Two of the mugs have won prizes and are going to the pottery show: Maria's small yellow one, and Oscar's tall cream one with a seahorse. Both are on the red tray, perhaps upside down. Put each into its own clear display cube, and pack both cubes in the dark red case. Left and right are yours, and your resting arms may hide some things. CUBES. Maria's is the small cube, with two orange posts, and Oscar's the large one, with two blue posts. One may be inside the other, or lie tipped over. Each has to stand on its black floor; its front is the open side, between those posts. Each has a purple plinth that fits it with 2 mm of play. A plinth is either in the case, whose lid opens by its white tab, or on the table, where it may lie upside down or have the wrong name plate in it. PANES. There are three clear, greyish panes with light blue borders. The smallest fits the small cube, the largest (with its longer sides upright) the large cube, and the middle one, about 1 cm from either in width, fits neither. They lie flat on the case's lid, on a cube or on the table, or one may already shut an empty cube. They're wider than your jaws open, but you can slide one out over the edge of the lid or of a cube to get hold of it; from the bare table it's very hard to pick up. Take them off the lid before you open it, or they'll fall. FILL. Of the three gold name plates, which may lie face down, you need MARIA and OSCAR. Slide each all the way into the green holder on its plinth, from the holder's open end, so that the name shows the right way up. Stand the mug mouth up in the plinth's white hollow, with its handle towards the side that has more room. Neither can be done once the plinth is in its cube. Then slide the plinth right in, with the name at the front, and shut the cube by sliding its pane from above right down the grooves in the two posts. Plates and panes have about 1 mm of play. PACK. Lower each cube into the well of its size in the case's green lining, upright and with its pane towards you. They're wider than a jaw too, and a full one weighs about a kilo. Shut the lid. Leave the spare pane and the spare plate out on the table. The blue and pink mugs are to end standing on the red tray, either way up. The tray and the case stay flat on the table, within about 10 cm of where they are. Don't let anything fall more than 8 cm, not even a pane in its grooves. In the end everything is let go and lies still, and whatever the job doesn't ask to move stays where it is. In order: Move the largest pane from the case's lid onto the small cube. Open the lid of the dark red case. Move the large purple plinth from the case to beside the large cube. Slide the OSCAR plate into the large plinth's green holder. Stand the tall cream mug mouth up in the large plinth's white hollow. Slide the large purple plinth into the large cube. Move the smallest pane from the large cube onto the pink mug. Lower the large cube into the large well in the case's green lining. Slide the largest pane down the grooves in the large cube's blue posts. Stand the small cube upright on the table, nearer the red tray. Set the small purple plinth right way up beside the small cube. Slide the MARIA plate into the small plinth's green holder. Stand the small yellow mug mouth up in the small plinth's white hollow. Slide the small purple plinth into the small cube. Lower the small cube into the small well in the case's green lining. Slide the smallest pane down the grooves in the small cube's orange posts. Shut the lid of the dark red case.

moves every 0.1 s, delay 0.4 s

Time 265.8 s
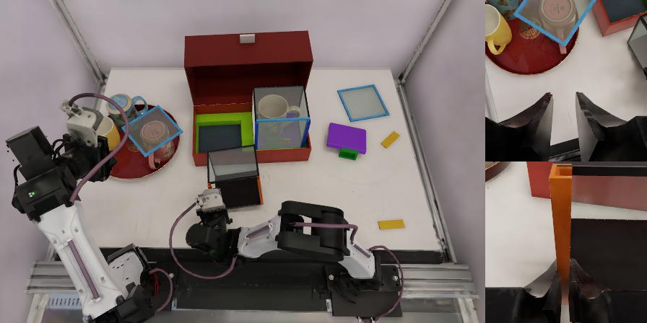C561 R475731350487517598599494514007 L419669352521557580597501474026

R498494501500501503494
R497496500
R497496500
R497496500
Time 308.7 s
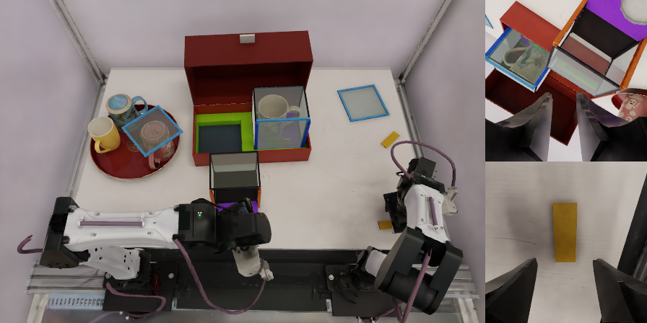C561 R605733332534594503506501400060 L500693327536581547417551475028

L506490501503501497500
L506490501503500497500
L506491501502500497500
L505492501501500497500
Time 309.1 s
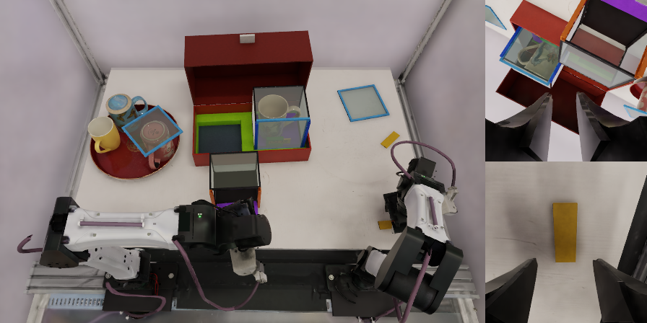C561 R605733332534594502506500400060 L500691328535579550413547486028

L503494501
L501497501
hold
hold
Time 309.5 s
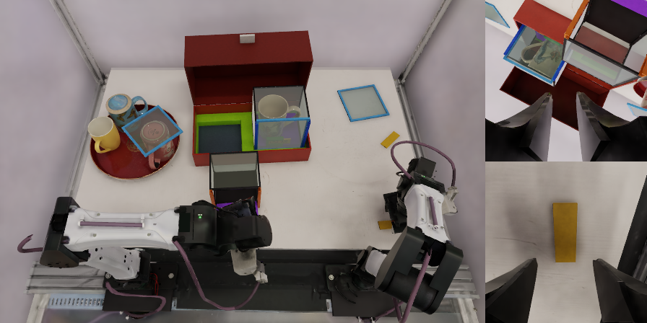C561 R605733332534594502506500400060 L501690328536578551413548487028

hold
R504506503500500499500
R506512505501500499500
R507513506
R507515504
R507513502
R506513501
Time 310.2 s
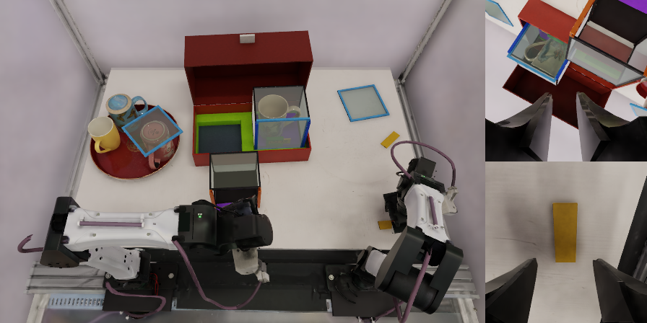C561 R605734333534594502506500400060 L502689328537577551414550488028

R505512499
R504512498
R503511497500499500500
R502511497
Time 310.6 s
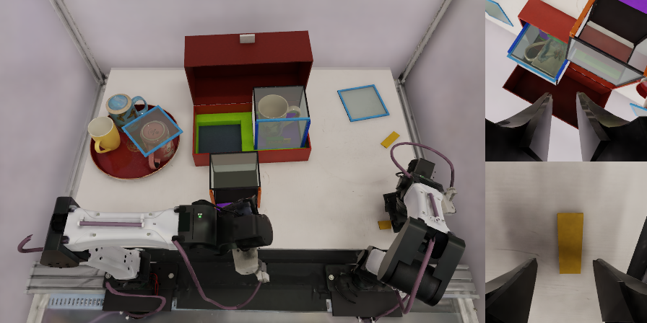C561 R606737334534594502505501400060 L502689328537577551414550488028

R502508498
R501506498
R501504499
R500504499
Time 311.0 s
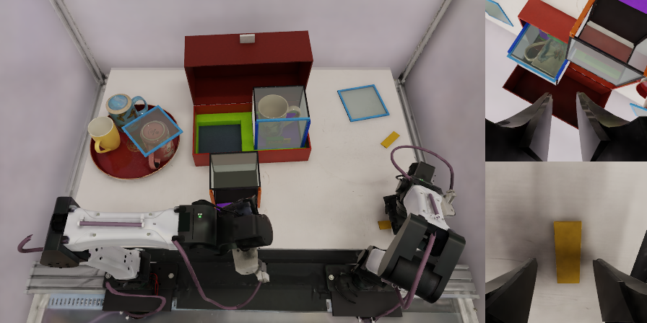C561 R607740333535594502505501400060 L502689328537577551414550488028

R500504498
R500504498
R500503498
R500502498
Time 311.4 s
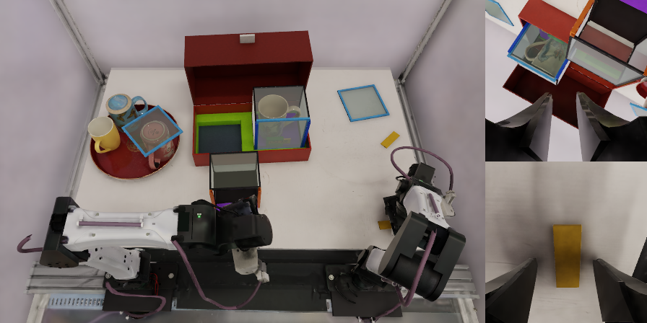C561 R608741333535594503506501400060 L502689328538577551414550488028

R500502498
R500502498499501500460
R500502498499501500460
R500502499499501500460
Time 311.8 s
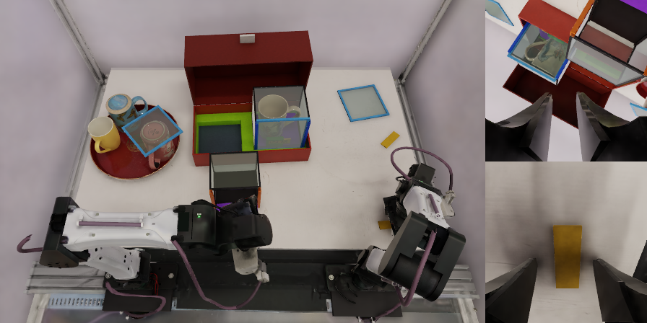C561 R608741333535594503506501400060 L502689328538577551414550488028

R500502500500501500475
R500502500500501500476
R500502500500501500476
R500502500
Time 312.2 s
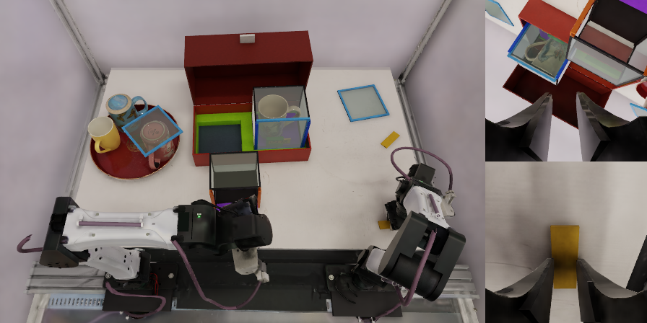C561 R608741333535594502507500400025 L502689328538577551414550488028

R500502500
R500502500
R500502500
R500502500
R500502500
R500502500
R500502500
R498494498499501501490
R497486496
R491475496498499504490
R485464497499496506490
R467454502503487512490
R450451504506479517490
R435453501506472522490
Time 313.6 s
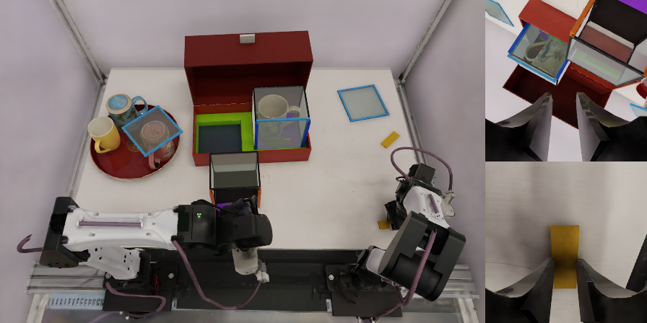C561 R607741332534594501507499400025 L502689328538577551414550488028

R429454499505469525490
R428454499505468526490
R428453499506467526490
R428453499507467527490
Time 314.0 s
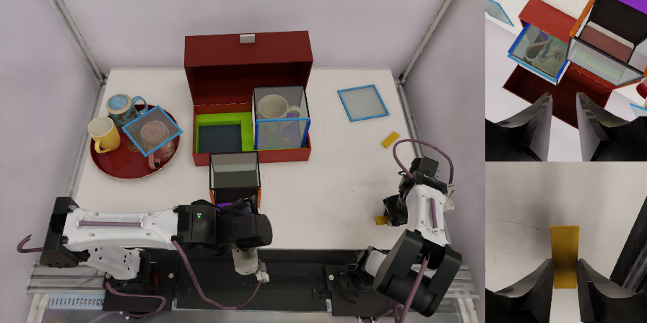C561 R598729333522597510520506402025 L502689328538577551414550488028

R428452499506467527490
R429451500507468527490
R429450500507468527490
R430450500508468527490
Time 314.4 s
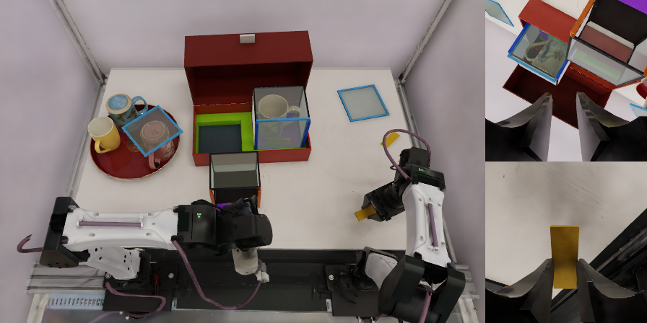C561 R579717334496598519547518413025 L502689328538577551414550488028

R430449500508468527490
R430447503510468527490
R430446505511468527490
R435448504511470525490
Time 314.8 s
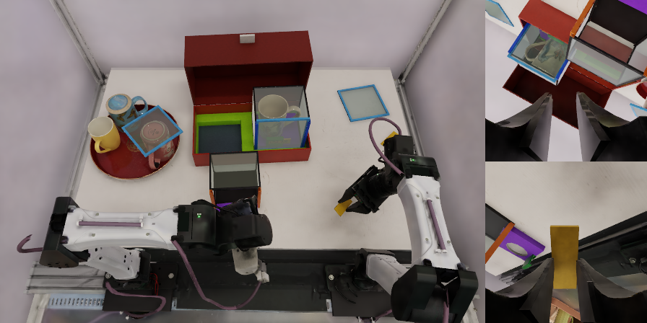C561 R561706335468593519565536433025 L502689328538577551414550488028

R441451504511472524490
R455461502508479520490
R466470501506484516490
R479478499504490512490
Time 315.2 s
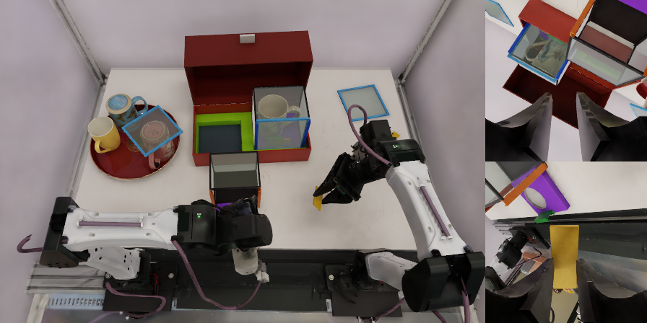C561 R544696336447584511572552454025 L502689328538577551414550488028

R486481499504493509490
R490482500505495507490
R491482500505495506490
R492483500505496506490
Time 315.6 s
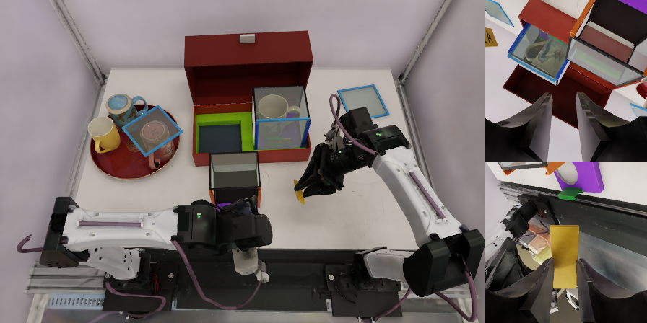C561 R533690337434575503571563469025 L502689328538577551414550488028

R492483500505496506490
R493486499504497505490
R495490499503498504490
R498494499
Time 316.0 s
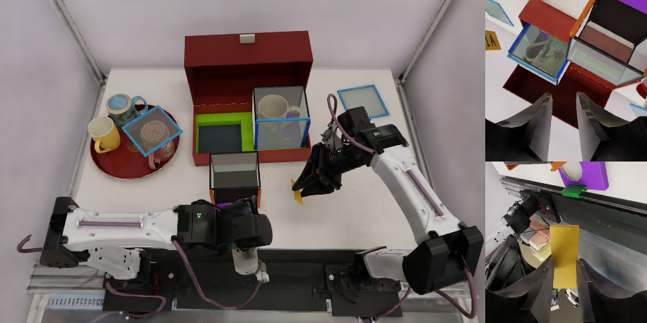C561 R532689337432574502570565471025 L502689328538577551414550488028

R500497499
hold
hold
hold
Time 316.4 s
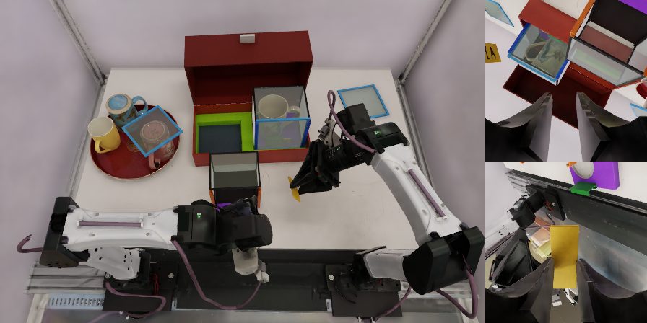C561 R530686337429570502568569475025 L502689328538577551414550488028

hold
hold
hold
hold
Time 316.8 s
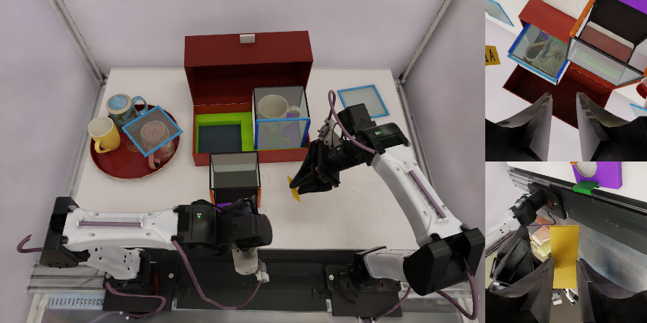C561 R530685337428570502567570476025 L502689328538577551414550488028

R496502513499504498490 L499494507501498500506
R491503525499509497490 L499488514501497500506
R484502538499512497490 L503478520501496498505
R479503546498514497490 L508469525501496496500
R480503544497514497490 L511472522500497496500
R482503541497514497490 L514475522501498495500
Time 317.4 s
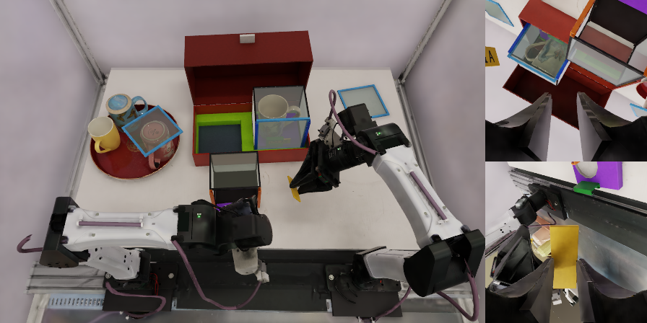C561 R530684338428569503567570476025 L502689329538577551414550488031

R485503536497513498490 L515479522501498495500
R486503532498512498490 L516481522501498495500
R488504528498511498490 L517481520502499494500
R491504523498509497490 L516485515501499494500
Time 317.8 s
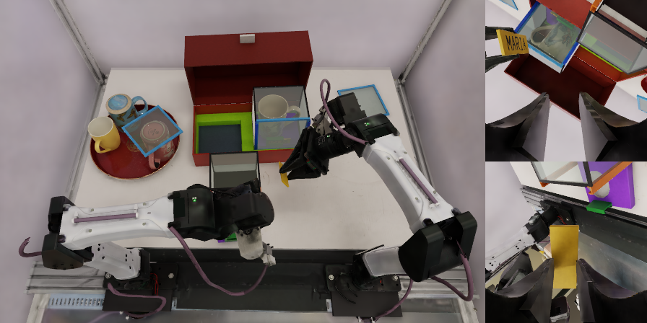C561 R524684348429570508565570470025 L504679335540574554418556484033

R493503519498507498490 L514495512501500496500
R494502516499505498490 L513502511500500497500
R494503514499504498490 L512507511
R494504512499503498490 L511509510
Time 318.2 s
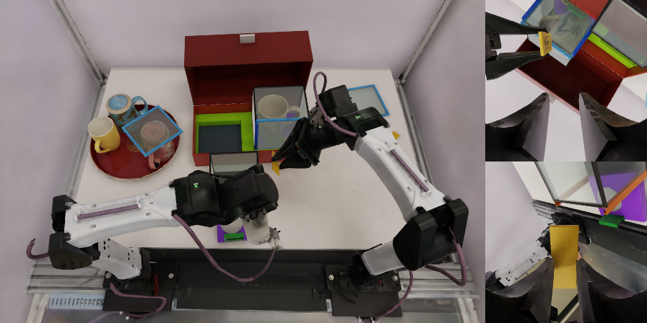C561 R519684355429570513562570464025 L506673341541572556421559483033

R494504511499503498490 L510511509
R495505511499503498490 L510515508
R496504510499503498490 L509515507
R497504509499503498490 L508513507501500502500
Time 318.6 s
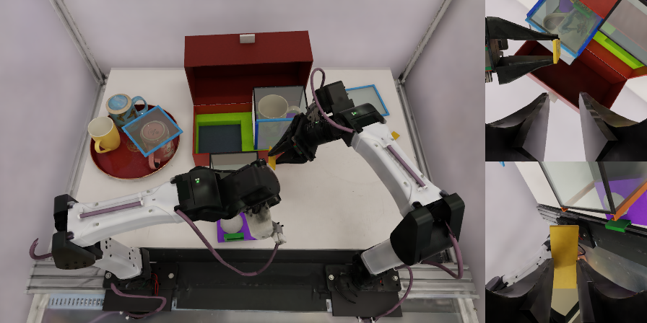C561 R517682358429569514561570462025 L508672344543570557423561483033

R498505508499503498490 L508509508502499502500
R499506507499503498490 L507508507
R499506507499503498490 L505507507
R499506507499503498490 L504505506
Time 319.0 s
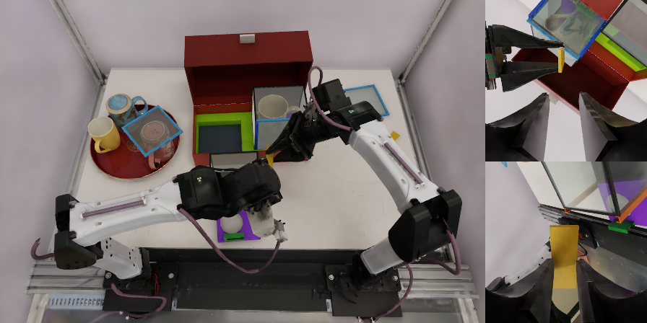C561 R516682359429569514560570462025 L509674345544570557423562483033

R499506506499503498490 L503504506
R500504505 L503504506
R500502503 L503504506
L503504506
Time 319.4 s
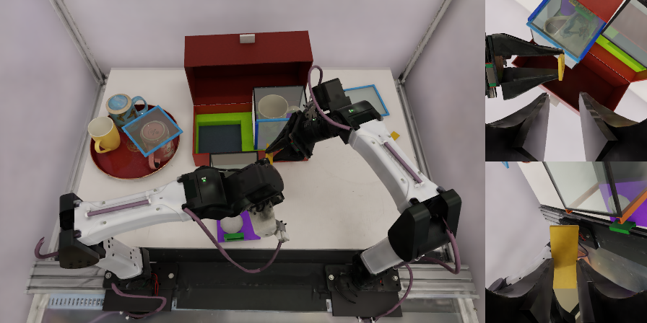C561 R516682359429569514560570461025 L510675345543571556422560484033

L501505504
L500504502
L499502501
hold
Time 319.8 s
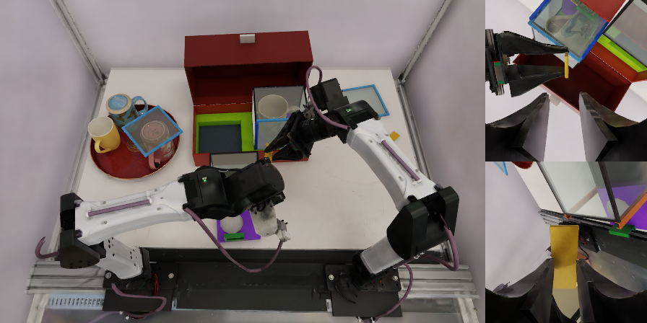C561 R516683361431570516560569459025 L511675346543570558423561484033

hold
hold
L504504504500501499500
L508509509
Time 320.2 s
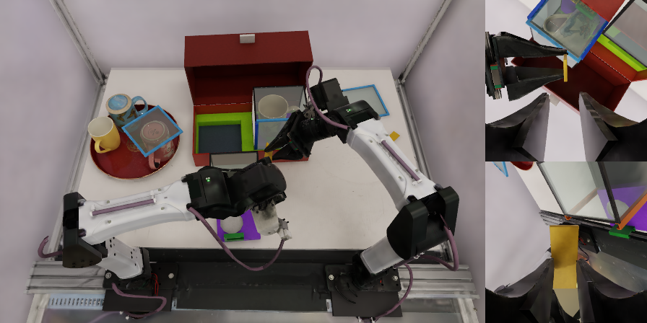C561 R516684361431570516560569459025 L511676347542570558422561483033

L510513512
L511514511
L510510505499502498500
L510507503498503498500
L509506502498503498500
L509507503498503498500
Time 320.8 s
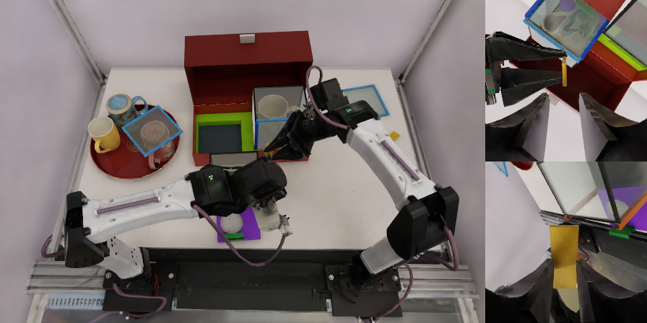C561 R516684361431570516560569459025 L511678350541569560422560483033

L508507501498502499500
L507507500
L507508500
L506508502
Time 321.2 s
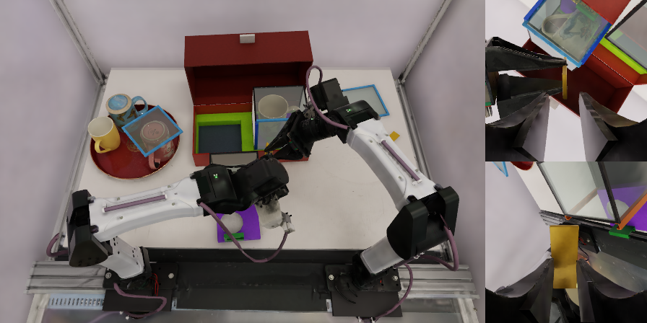C561 R516684361431570516560569459025 L513681353541569560422561483033

L505508502
L505507500
L505504498
L505503497498502500500
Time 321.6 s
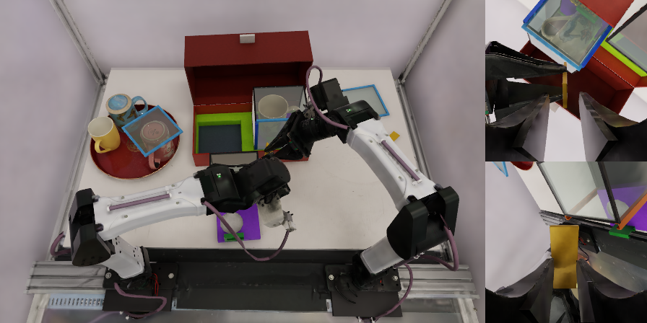C561 R516684361431570516560569459025 L514683354541569560423561483033

L505503497
L504503497
L504501497
L502498497
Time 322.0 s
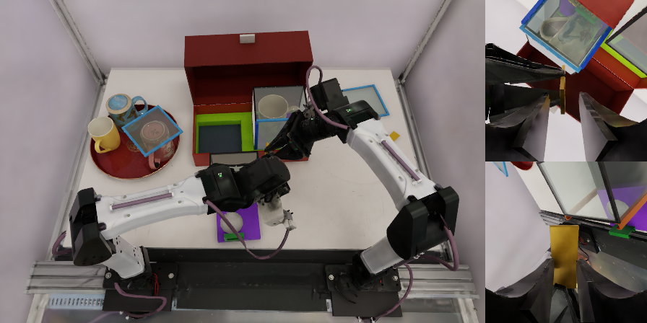C561 R516684361431570516560569459025 L514684355541569560423561483033

L501498498
L501497498
L501497499
L500497499
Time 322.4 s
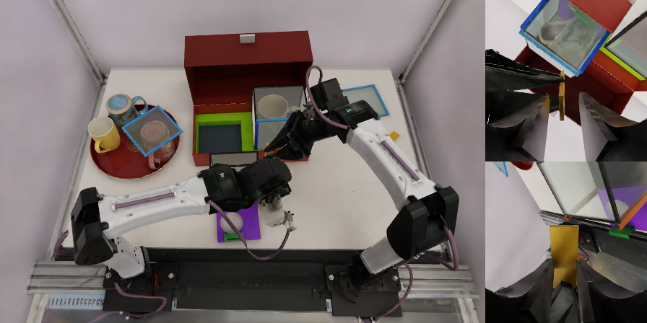C561 R516684361431570516560569459025 L515685355541570558422560483033

L500497499
L500497499
L500497500
L500497500
L500497500
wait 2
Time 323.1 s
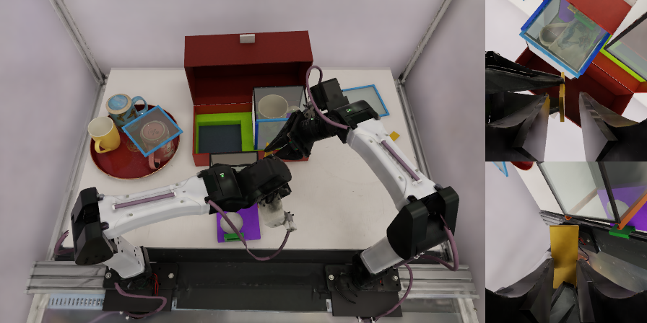C561 R516684361431570516560569459025 L515685354541570558422560483033

hold
L499500501500500500467
L499500501500500499467
L500500501500500499478
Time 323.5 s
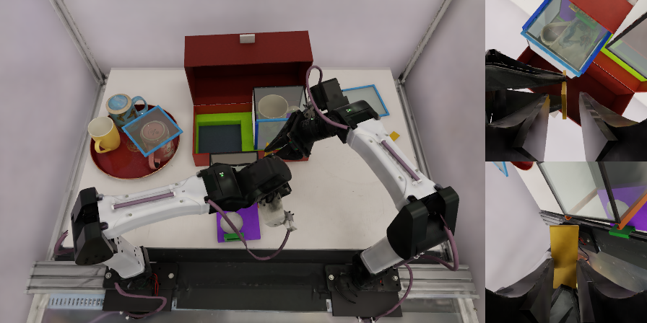C561 R516684361431570516560569459025 L515684354542570558422560483033

hold
hold
hold
hold
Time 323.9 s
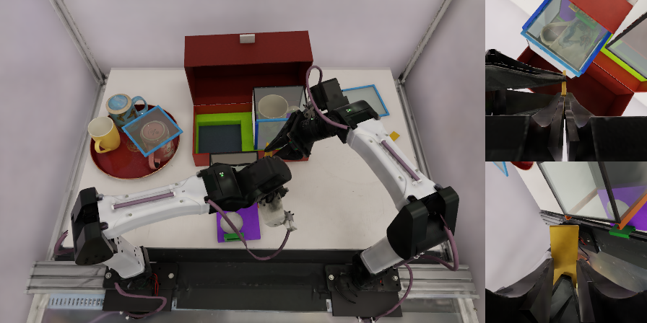C561 R516683361431570516560569459025 L515684354542570558422560483004

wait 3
R500500499500500500516
R500500499500500500516
R500500499500500500515
hold
L498501500
L498501500
L498500500
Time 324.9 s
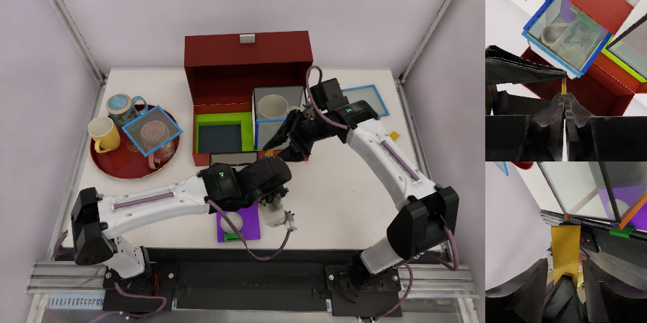C561 R516683361430570515560569459040 L516684354543570557423561483004

L498499500
L498499500
L499498500
hold
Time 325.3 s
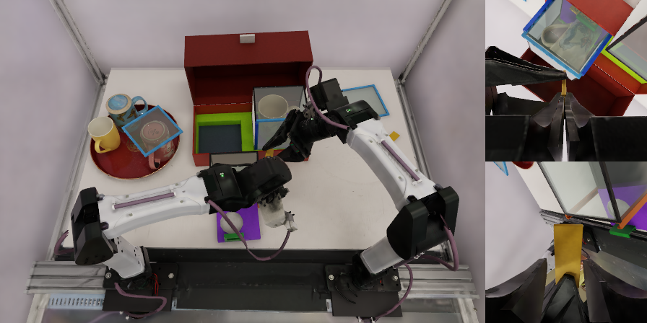C561 R515683361430570515560569459040 L516685354542570557422561483004

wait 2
R508494493499499500500
R514488487498498501500
R521481484498497501500
R524476484499497501500 L501499499
R527468488505495502500 L500494497496498492497
R527461490510492504500 L500488494492496485497
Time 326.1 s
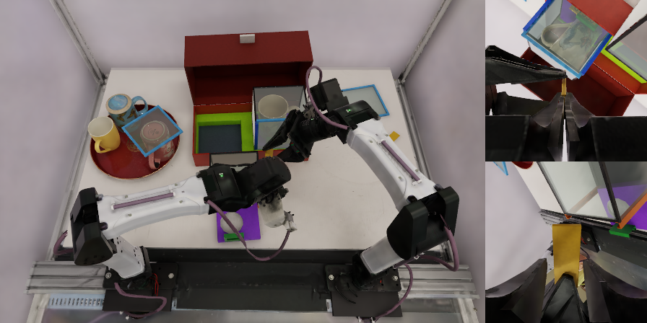C561 R516683359431570514560568459040 L515685354543570557423561483004

R522468490525483506500 L500486492484494475497
R516478490536476508500 L503486489478493468497
R510489485543470508500 L504489488472493462497
R507496484546468507500 L507492486468494459497
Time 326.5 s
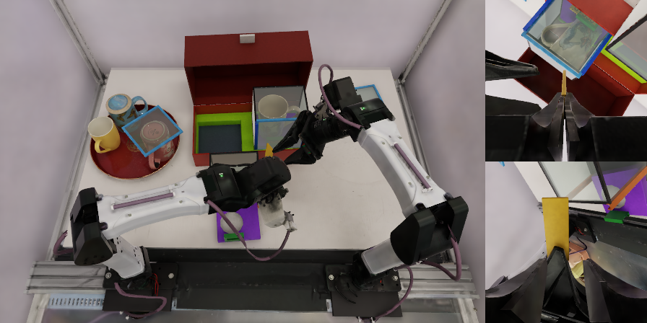C561 R522678356430570513560568459040 L515684354543570557423562483004

R506498488549469506500 L509492483465496458497
R506497490551470506500 L511488481464499457497
R506496490552472506500 L513484480463502457497
R507495491553473505500 L513481478462505457497
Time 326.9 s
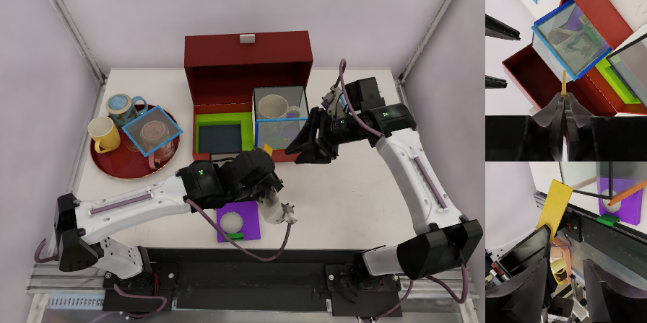C561 R529673350422560518560580497040 L513678351560563549448577464004

R506495491554474505500 L512479476462509458497
R506495491554475504500 L512477474462512459497
R506495491554476504500 L509476472462517462497
R505494490555477503500 L507475471462521464497
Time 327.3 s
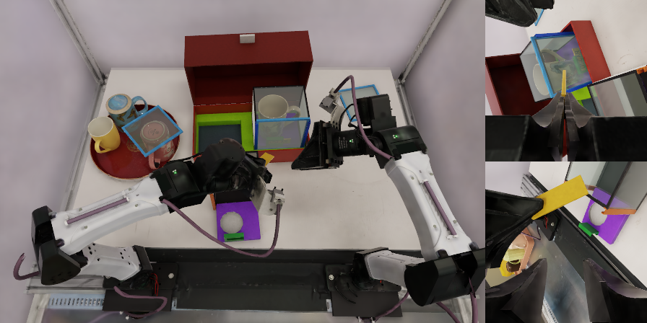C561 R531674345415549520553575539040 L512676349577552536476577441004

R505494491556479503500 L505481474464523471497
R505495491556480503500 L504486475466524477497
R503496495556483502500 L503492480473521485497
R501497499555485501500 L502499485478517490497
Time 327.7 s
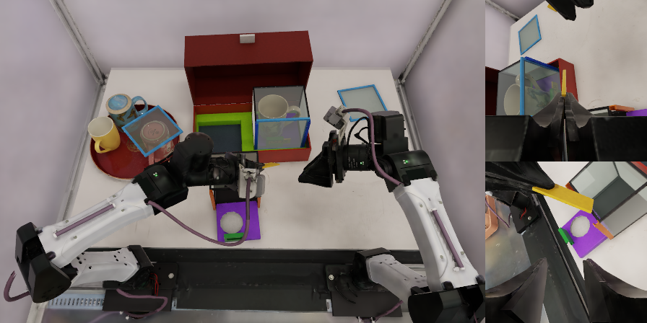C561 R534674339408534521535543583040 L511672345595527517500554416004

R490501505539490500500 L502503490485513495497
R481502511524495500500 L502505492490509498497
R477500512511497500500 L502504495493506499497
R479501514502499499500 L502505497495504500497
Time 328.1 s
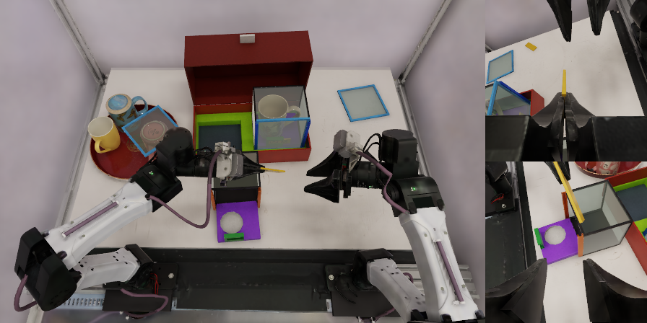C561 R536675335405523521522503597040 L510669342599510500496532405004

R490499516499503499500 L502507499496503501497
R496500516499504499500 L501509500496502502497
R500500514499505499500 L501509501496502502497
R500499511500504500500 L500507501497501501497
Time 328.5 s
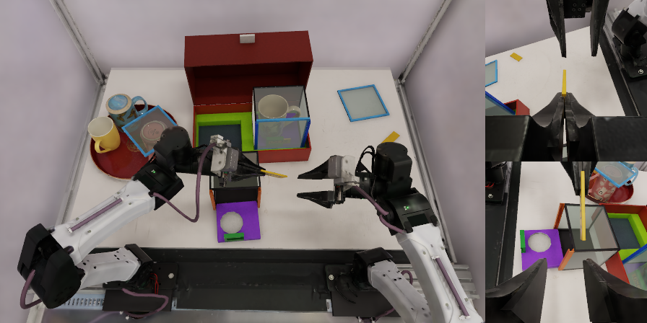C561 R530676333403517515511477597040 L510668340600506492491525404004

R500499510500503500500 L500504501
R500499509
R500500507
R500501506
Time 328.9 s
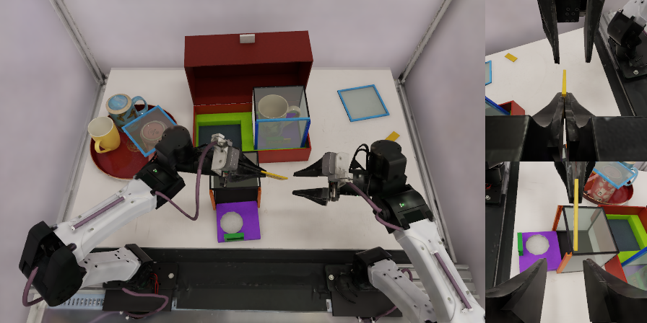C561 R529676335403518516512478597040 L511670340599506490489522403004

R500500503
R500499501
hold
hold
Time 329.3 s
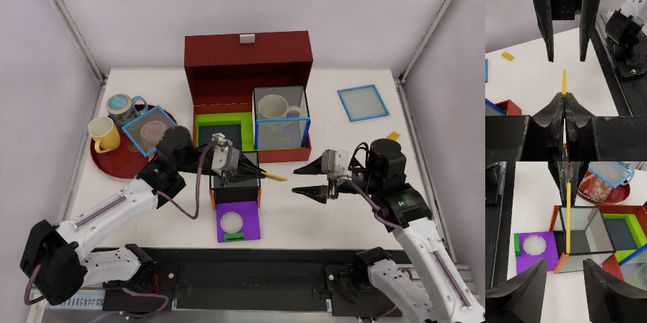C561 R528676336403518518513478597040 L511670339599506489488520403004

hold
R495501503501501499500
R491503507502503498500
R490503507502503498500
